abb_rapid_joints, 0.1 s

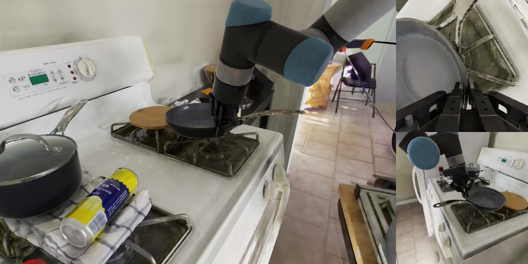R joints -188 -82 130 -155 -98 113, 494 30 98, 26 -17 -95, -80 51 -31, 5. Camera 247 543 379, 46 -76 -45, -86 -52 0
MoveAbsJ [-188.4,-81.7,130.4,-155.0,-97.6,113.2], vmax, fine, tool0;
g_MoveTo 5.5;

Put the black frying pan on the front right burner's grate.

MoveAbsJ [-186.7,-86.3,136.7,-156.6,-100.1,120.6], vmax, fine, tool0;
g_MoveTo 0.0;
